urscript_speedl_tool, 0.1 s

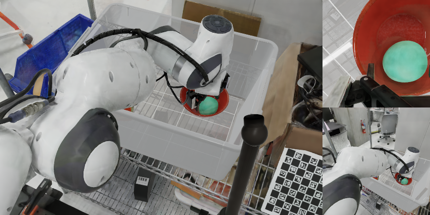R 143 836 642, 4 99 10, 84 -9 53, 77. Camera 907, 0 80 60, 100 0 0

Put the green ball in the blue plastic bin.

speedl(in_tool([0.000, 0.000, 0.048, 0.00, 0.00, 0.00]), a=5)
rq_move(36)
